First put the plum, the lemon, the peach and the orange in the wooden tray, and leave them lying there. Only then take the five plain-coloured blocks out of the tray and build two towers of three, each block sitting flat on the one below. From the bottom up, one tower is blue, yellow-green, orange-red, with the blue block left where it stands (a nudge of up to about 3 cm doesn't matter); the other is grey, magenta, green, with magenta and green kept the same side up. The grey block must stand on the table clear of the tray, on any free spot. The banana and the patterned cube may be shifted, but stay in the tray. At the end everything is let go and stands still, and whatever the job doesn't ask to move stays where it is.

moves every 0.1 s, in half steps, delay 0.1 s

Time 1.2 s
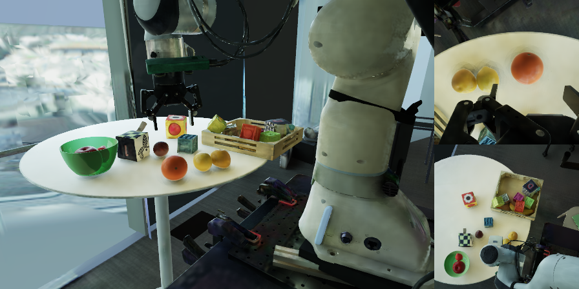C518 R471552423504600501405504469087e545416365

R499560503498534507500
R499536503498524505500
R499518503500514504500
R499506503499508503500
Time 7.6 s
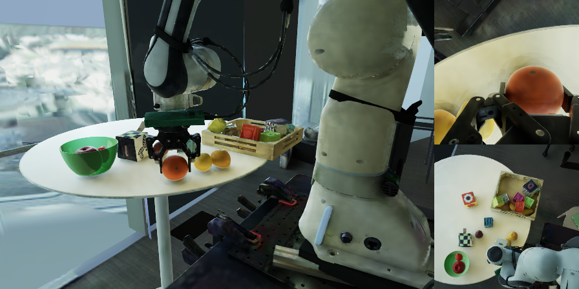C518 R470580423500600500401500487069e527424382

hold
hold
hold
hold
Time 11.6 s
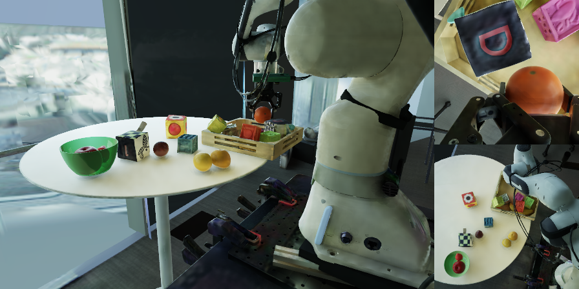C518 R545565526499600498400499500069e544445421

R501508508
R501504504
hold
hold
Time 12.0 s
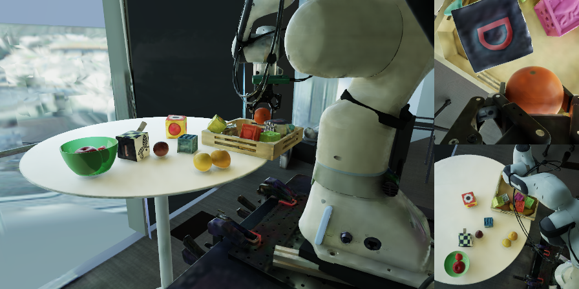C518 R545567528499600499400499500069e544446422

R501496497
R501496497
R502498495
R502498495
R502498495
R502498495
R500498496
R500498496
R500498496
R500498496
R500498496
R500498496
R500498496
R498518494
R497532492
R497542492
R496538500
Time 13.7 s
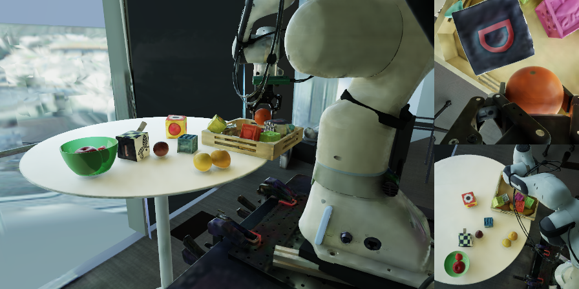C518 R545568527499600498400499500069e544446422

R494540507
R493538511
R492536512
R492534512
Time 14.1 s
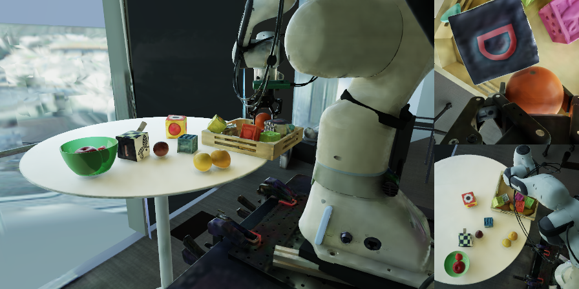C518 R546572526500600498400500500069e544448423

R490534512
R490532512
R490532512
R490528514
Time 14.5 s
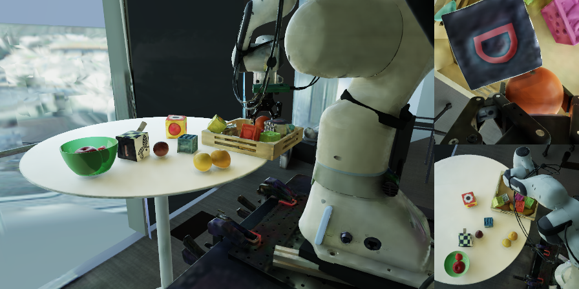C518 R546575526500600498400500500068e544449424

R490522514
R490516514
R490512514
R490512514
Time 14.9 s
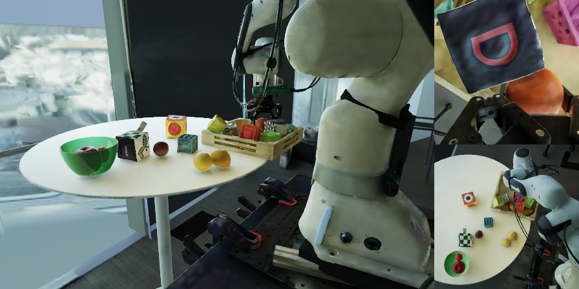C518 R546577526501600498400501500068e543450425

R492512512
R495510510
R499506509
R500502506
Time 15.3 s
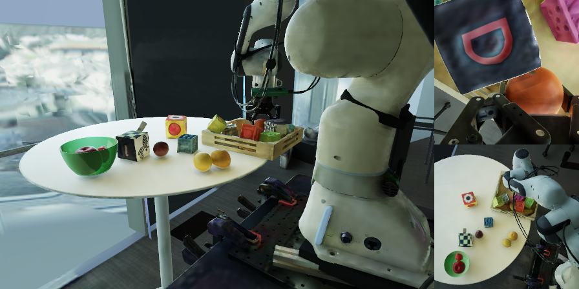C518 R544578527500600499400500500068e543451425

R502498506
R501498502
hold
hold
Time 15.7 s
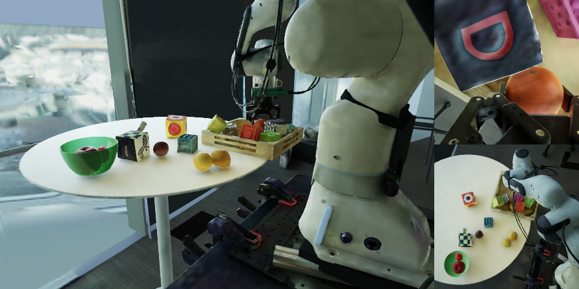C518 R544578528499600500400499501068e543451426

hold
hold
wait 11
R501498497499500498514
R501498497499500498506
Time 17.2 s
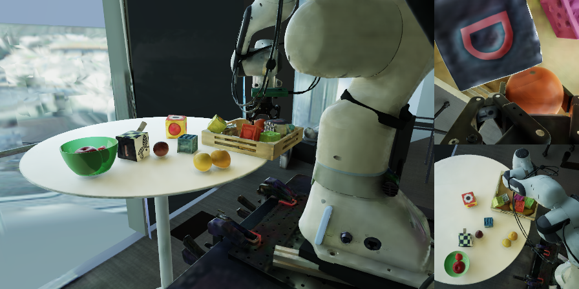C518 R544578528499600499400499500068e543451426

R502498499499500498506
hold
hold
hold
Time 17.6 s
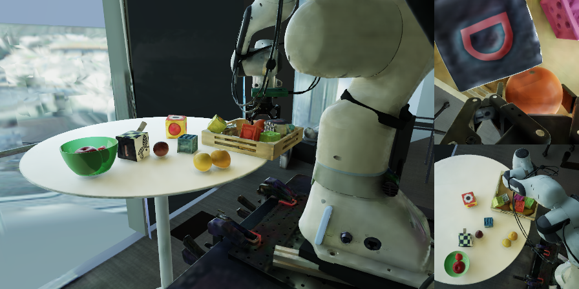C518 R544578527499600499400499500074e543451425

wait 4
R500466500502494499500
R500436500502486499500
R488392490500476500500
R478358480500468500500
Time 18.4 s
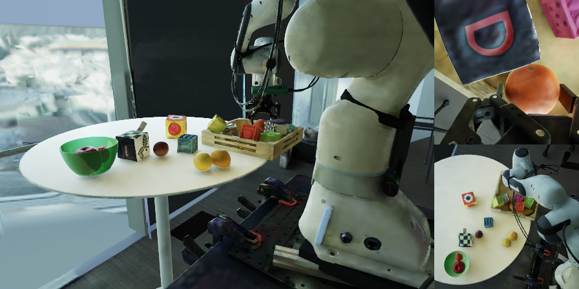C518 R544575528500600499400500497074e543449424

R440360454500462500500
R408374430500460500500
R377422403500458500500
R358462386500456500500
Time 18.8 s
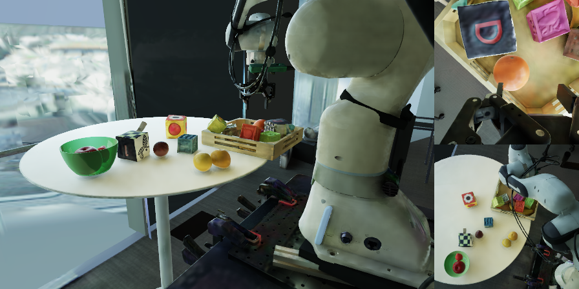C518 R535554525500600500402500479074e543440416

R353494380500456500500
R356508383502456499500
R361510389504456500500
R362508393505456502500
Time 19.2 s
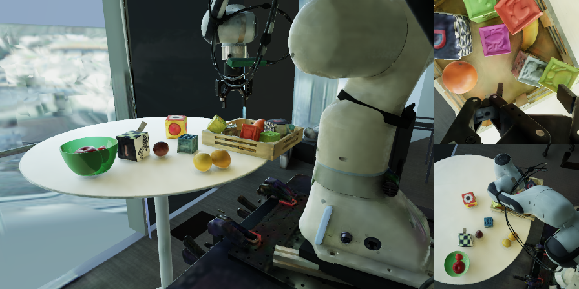C518 R511552508501600497409500459074e538433406

R364504397505456502500
R364502399505458502500
R363500401505458502500
R362500404506458504500
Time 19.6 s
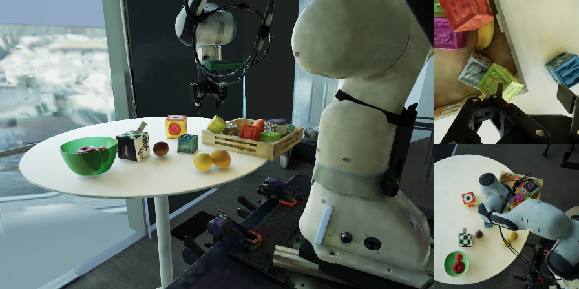C518 R488553492501600497420499440074e533430400

R361504407506456504500
R361508407506456504500
R375522416505460502500
R386534427505464502500
